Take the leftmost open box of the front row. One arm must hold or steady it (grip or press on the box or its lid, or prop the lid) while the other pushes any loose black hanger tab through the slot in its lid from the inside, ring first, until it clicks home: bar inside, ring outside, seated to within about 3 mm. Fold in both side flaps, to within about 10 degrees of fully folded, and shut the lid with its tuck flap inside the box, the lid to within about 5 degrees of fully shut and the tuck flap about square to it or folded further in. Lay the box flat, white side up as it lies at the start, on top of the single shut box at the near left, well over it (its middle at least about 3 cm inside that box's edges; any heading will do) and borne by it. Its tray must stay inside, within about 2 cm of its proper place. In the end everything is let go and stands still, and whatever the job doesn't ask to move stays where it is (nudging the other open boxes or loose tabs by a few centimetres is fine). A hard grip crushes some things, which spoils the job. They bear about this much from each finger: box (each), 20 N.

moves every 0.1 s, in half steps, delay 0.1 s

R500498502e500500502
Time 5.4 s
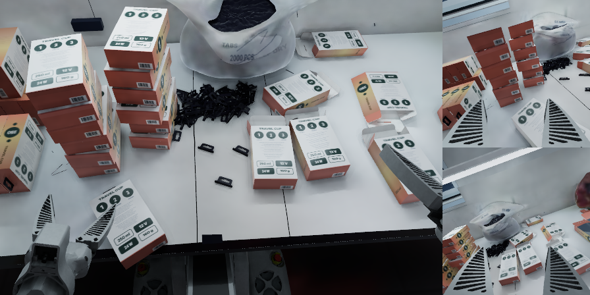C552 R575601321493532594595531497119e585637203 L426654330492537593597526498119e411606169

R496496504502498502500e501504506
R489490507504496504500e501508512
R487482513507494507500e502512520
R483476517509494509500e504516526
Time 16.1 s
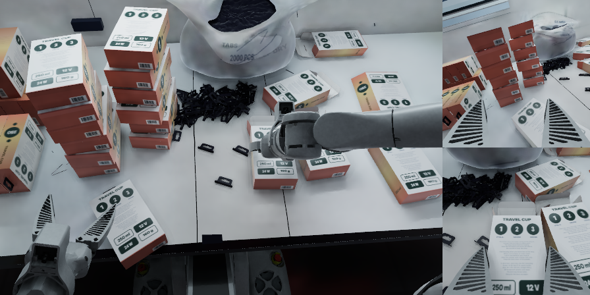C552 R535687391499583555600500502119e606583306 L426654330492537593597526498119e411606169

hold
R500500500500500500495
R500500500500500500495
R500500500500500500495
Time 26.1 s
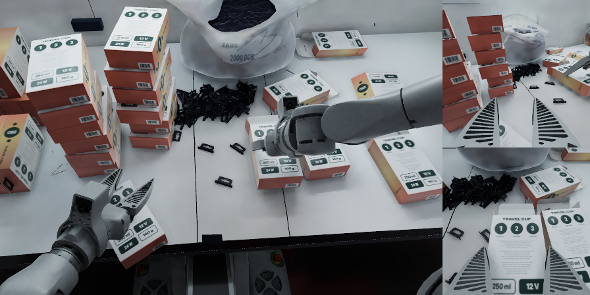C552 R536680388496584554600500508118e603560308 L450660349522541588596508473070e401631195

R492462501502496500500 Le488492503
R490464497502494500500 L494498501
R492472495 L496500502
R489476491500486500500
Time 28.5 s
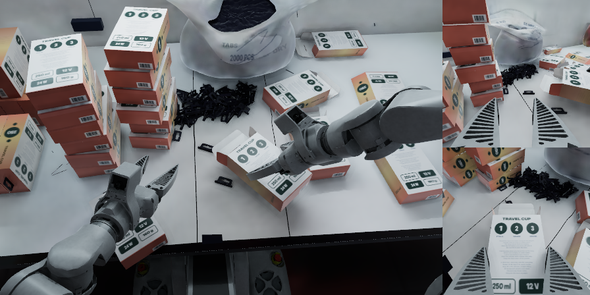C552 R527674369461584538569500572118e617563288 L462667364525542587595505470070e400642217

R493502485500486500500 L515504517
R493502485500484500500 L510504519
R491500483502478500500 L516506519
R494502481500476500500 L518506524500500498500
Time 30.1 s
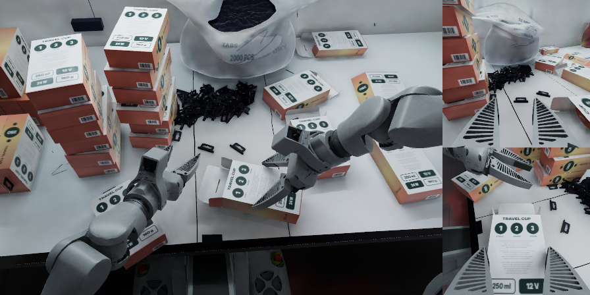C552 R523678353447584512521500598118e618567287 L475673377528542586595502468070e406649234

R491502487500484502500 L511502517
R491502487502482500500 L517502515
R489500485502478500500 L523506518
R488500481502474500500 L520506524
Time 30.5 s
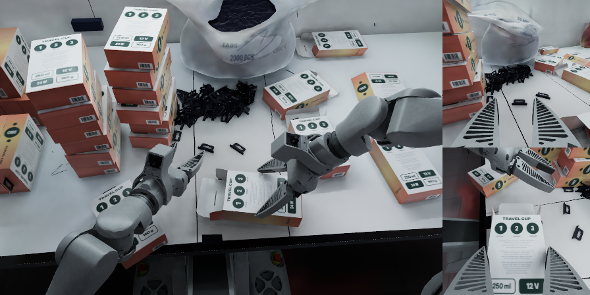C552 R522680348446584504508500600118e618569288 L478675381529542586595502467070e408650237

R491500489502482500500 L513502517
R491500487502482500500 L511504517502500498500
R489500483502476500500e493508513 L512512519
R488500479500474502500e491510517 L516516519
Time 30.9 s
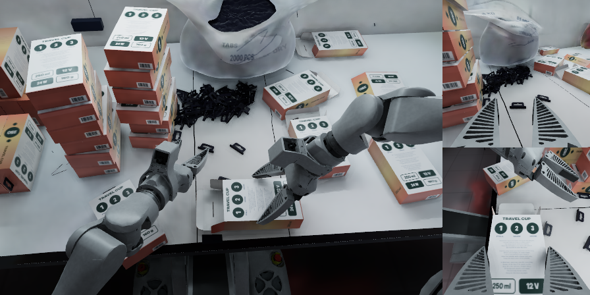C552 R521680345446584496493500600118e616568291 L480676384529541586595501468070e410651241

R490506475500474502500 L517516517
R490506477502474500500 L515518517
R488502479502474500500 L513520515500502498500
R488502479500474500500 L511520513
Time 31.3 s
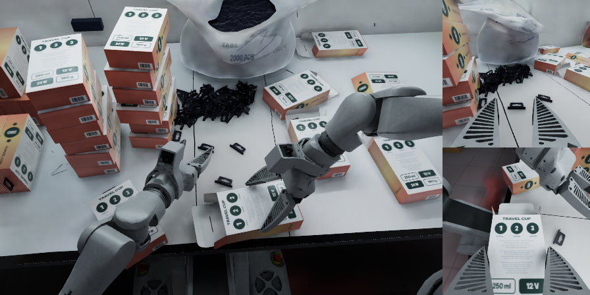C552 R519682339447584487476500597118e614569295 L482681388529541586595501467070e411651243

R490502481500476500500 L509520511
R492504481502478500500 L509520511
R491502483502480500500 L507518509
R491500487502482500500 L507516507
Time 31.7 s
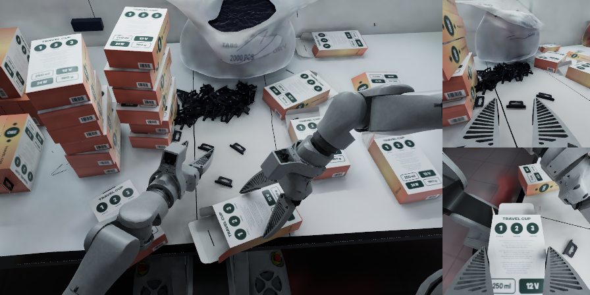C552 R518683335450584478461500592118e611569299 L483685390530541586594500467070e412652245

R491500489502484500500 L507514507
R493500489500486500500 L507512507
R493500491500486500500 L507510507
R493500491502488500500 L508510505
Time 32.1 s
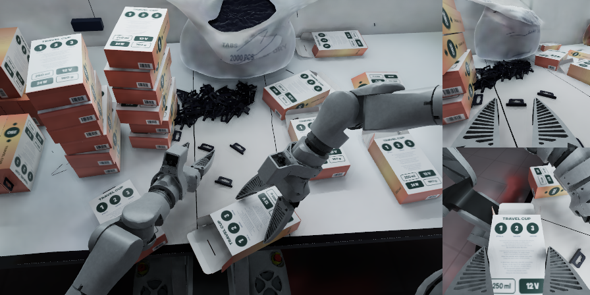C552 R517684332452584473452501588118e609569302 L484688391530541586595500467070e412652246

R493498491502488502500 L506508504
R493498493502490502500 L506508504
R494498498502494500500 L506504502
R494498498500494500500 L506500500
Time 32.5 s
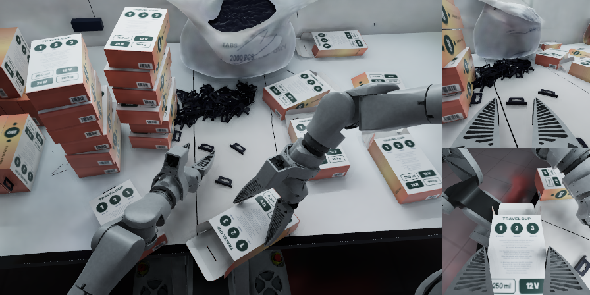C552 R517684330454584471447500585118e608570304 L484690392530541586595500467070e413652246

R494500498500492500500 L506498500
R494500498502492500500 L506498500
R494500498502492500500
R494500498502494502500
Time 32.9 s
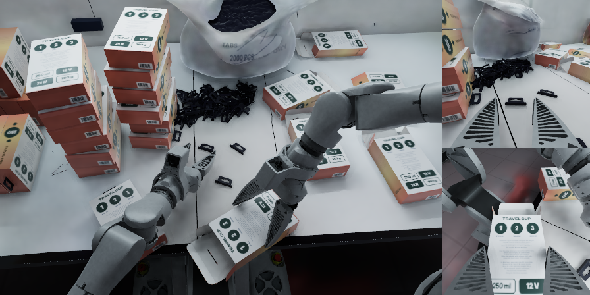C552 R517685330455584469444501583118e607570305 L484690392530541586594500467070e413652247

R496500498502494502500
R496500500
R496498502
R494498501502496500500
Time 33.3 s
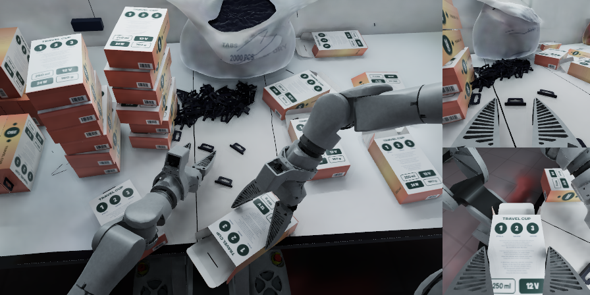C552 R517686329455583468442500581118e607571305 L485690392530541586594500467070e413652247

R494500503
R496502504
R496502504
R496500504
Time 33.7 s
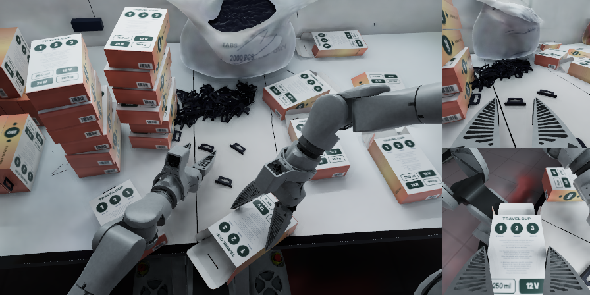C552 R517687328456584467441500581118e606571306 L485690392530541586594500467070e413652247

R496500504
R496500504
R496500504
R496500504
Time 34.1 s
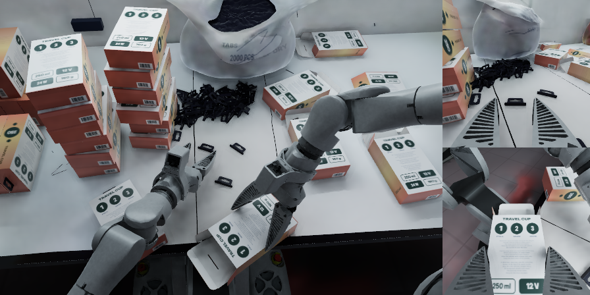C552 R517687328456584467441500581117e606571306 L485690392530541586594500467070e413652247

R496500504
R496498504
R496498504
R496498504
R496498504
R496498504
R496498504
R496498504 L503510510
R498498504 L506516521500502500500
R498498504 L504512518
R496498504 L501508516
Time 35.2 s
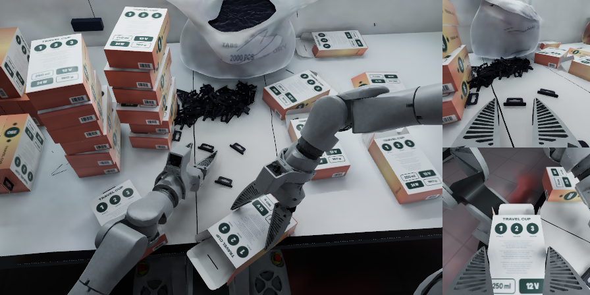C552 R516687328456584467441500580117e606571306 L485692394531541586594500466070e414652249

R496498504 L503510514
R498498504 L503510514
R498498504 L503506510500502500500
R496498504 L501504508
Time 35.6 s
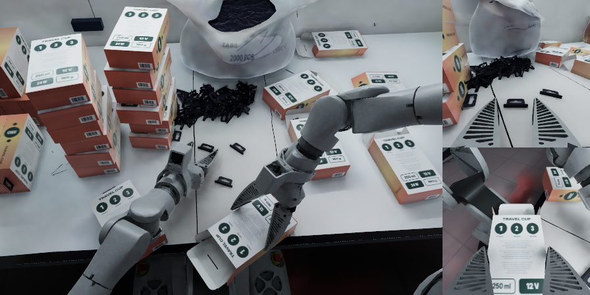C552 R516687328456584467441500580117e606571306 L486694397531541586594500466070e414652251

R496498504 L499504508
R498498504 L500508506
R498498504 L502508504
R496498504 L502508502
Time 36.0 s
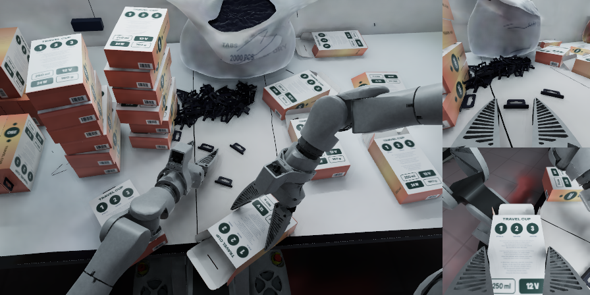C552 R516687328456584467441500580117e606571306 L486696398532541586594500465070e414652252

R496498504
R498498504
R498498504
R496498504
R496498504
R498498504
R498498504
R496498504
R496498504 L500500500500500500495
R498498504 L500500500500500500495
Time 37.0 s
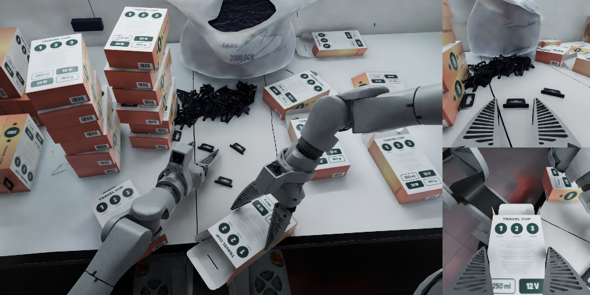C552 R516687328456584467441500580117e606571306 L486696398532541586594500465069e415652253

R498498504 L500500500500500500492
R496498504 L500500500500500500492
R496498504 L500500500500500500492
R498498504 L500500500500500500492
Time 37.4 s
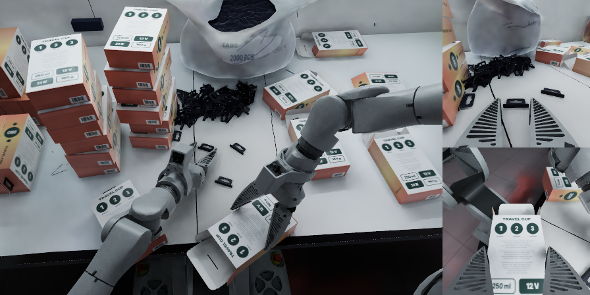C552 R516687328456584467441500580117e606571306 L486696398532541586594500465056e415652253

R498498504 L500500500500500500492
R496498504 L500500500500500500492
R496498504 L500500500500500500493
R498498504 L500500500500500500495
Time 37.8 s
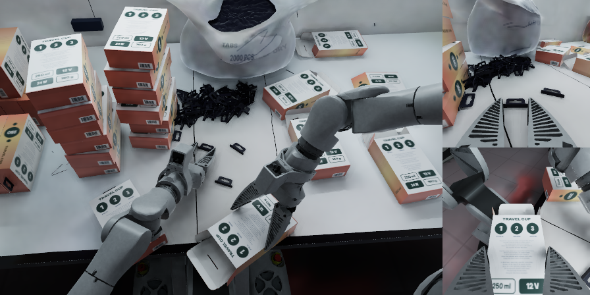C552 R516687328456584467441500580117e606571306 L486696398532541586594500465049e415652253

R498498504 L500500500500500500495
R496498504 L500500500500500500506
R496498504
R498498504 L497472486492506505500
R498498504 L492444473485512509500
R496498504 L485434463481518512500
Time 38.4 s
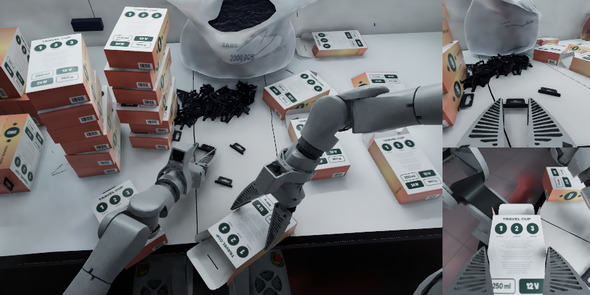C552 R516687328456584467441500580117e606571306 L487693396533545583593500462049e413651254

R496498504 L486446453477522514500
R498498504 L482448452477524516500
R498498504 L482448454478522518500
R496498504 L482450450478520518500
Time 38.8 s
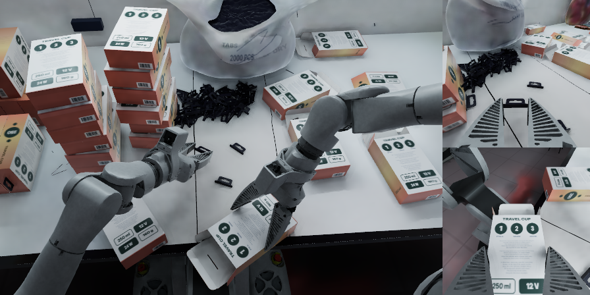C552 R516687328456584467441500580117e606571306 L485683386540562568585501448049e405644263

R496498504 L486452447477520516500
R498498504 L470458445478518522500e406352592
R498498504 L463460435476518526500e414328593
R496498504 L460466452482512523500e434356571
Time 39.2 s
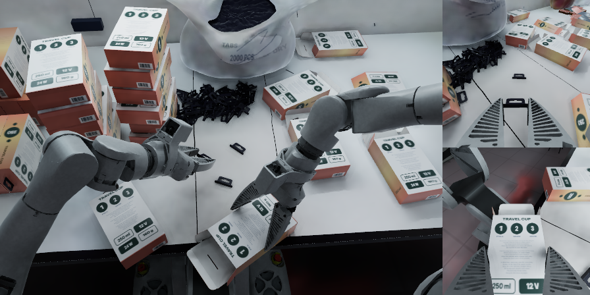C552 R516687328456584467441500580117e606571306 L488678375544573552577498437049e395629277

R496498504 L458470448484508525500e457376561
R498498504 L466472449486506523500e480400552
R498498504 L479476458490506519500
R496498504 L489482465493504517500
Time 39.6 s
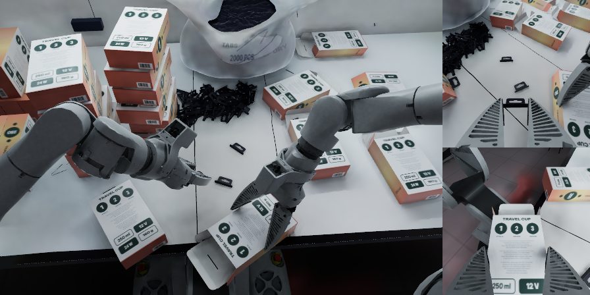C552 R516687328456584467441500580117e606571306 L486675360538585538572499430049e388608288

R496498504 L502490450491504515500
R498498504 L504488450493504515500e499402538
R498498504 L500486478499502510500e494418524
R496498504 L497474486499502508500
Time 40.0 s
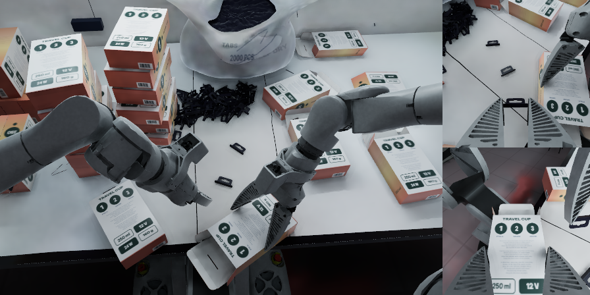C552 R516687328456584467441500580117e606571306 L487676348530591528569500427049e390594296

R496498504 L506490450491506511500
R498498504 L511486445493506515500
R498498504 L508478481499504508500e520414524
R496498504 L509476483499504508500
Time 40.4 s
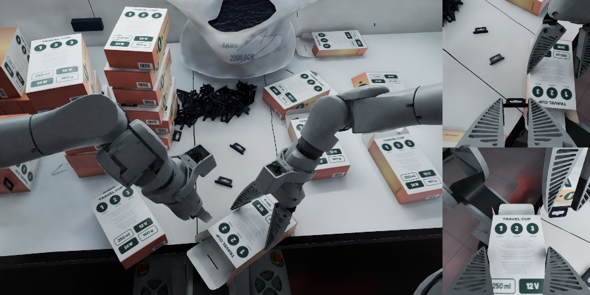C552 R516687328456584467441500580117e606571306 L488676337523595520566500425049e393578302

R496498504 L510492449491506513500
R498498504 L515492437491508515500
R498498504 L512486473497506508500
R498498504 L510490471497506508500
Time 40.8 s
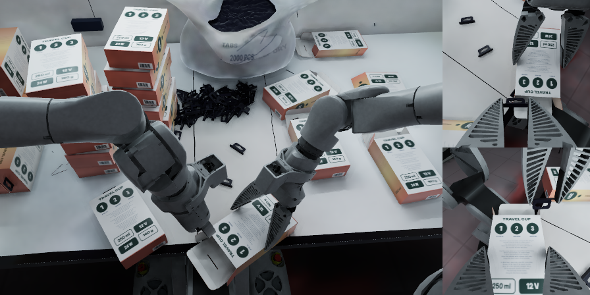C552 R516687328456584467441500580117e606571306 L490675327516598513564500423049e401565307

R496498504 L511500441489506513500e558442521
R496498504 L515498435489508515500e572436522
R498498504 L516510457493506511500
R498498504 L512526471493504509500
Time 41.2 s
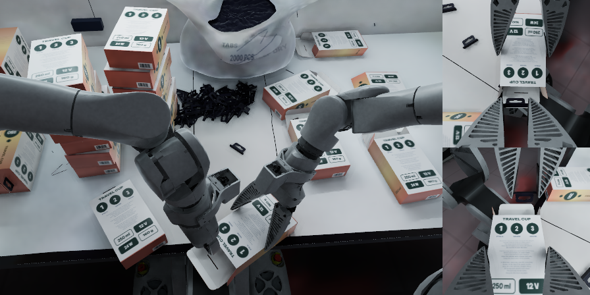C552 R516687328456584467441500580117e606571306 L492676316508600506561500421049e412556311

R498498504 L506528476493502509500e557478515
R498498504 L503528486495502508500e551472508
R496498504 L506518504
R496498504 L504518504500500502500
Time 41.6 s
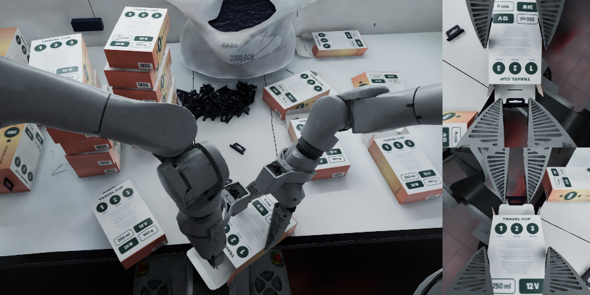C552 R516687328456584467441500580117e606571306 L493682312502600502560500420049e422553314

R498498504 L502518498498500502500e532480501
R498498504 L502516496e536470499
R498498504 L503506506500502502500
R498498504 L502508504
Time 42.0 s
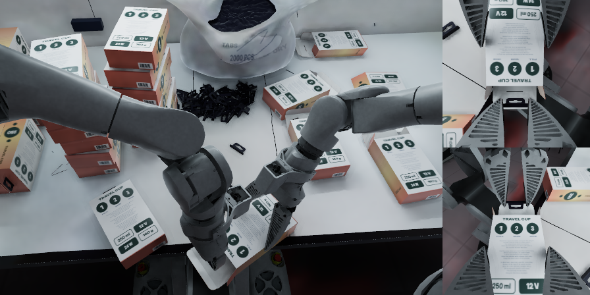C552 R516687328456584467441500580117e606571306 L493685312501600501560500420049e427550314

R498498504 L498510500e530476497
R496498504 L498512496e535470495
R496498504 L503502506502500502500
R498498504
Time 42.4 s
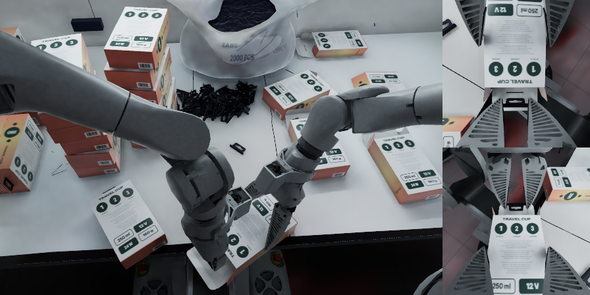C552 R516687328456584467441500580117e606571306 L493687312500600500559500419049e431547314

R498498504
R498498504
R498498504
R498498504
R496498504
R496498504
R498498504
R498498504 L502504502
R498498504 L504506504
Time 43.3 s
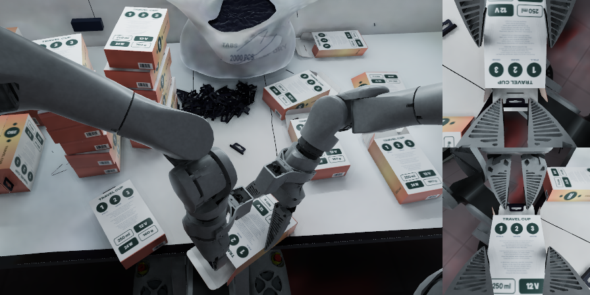C552 R516687328456584467441500580117e606571306 L493688312500600500560500420049e433546314

R498498504 L506510502
R498498504 L506510502e522490498
R498498504 L506510502e524488496
R498498504 L509506509500504498500
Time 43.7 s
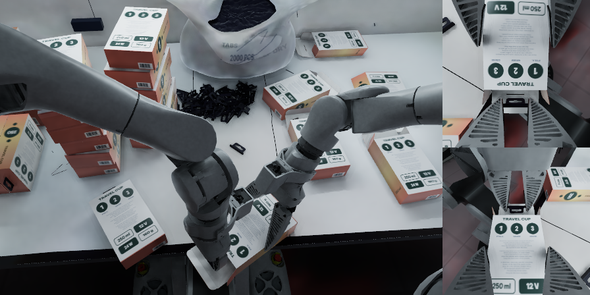C552 R516687328456584467441500580117e606571306 L494689313499600499560500420049e435546314

R498498504 L507508507
R498498504 L504508498
R498498504 L502508496e514498499
R498498504 L502510496e514498499
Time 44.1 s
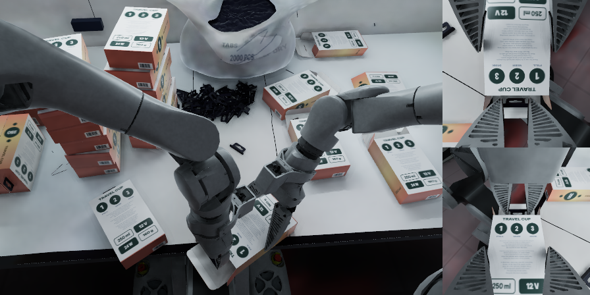C552 R516687328456584467441500580117e606571306 L495691314500600499559500419049e437546314

R498498504 L502508500
R498498504 L498508498
R498498504 L499508494500500502500
R498498504 L499508490
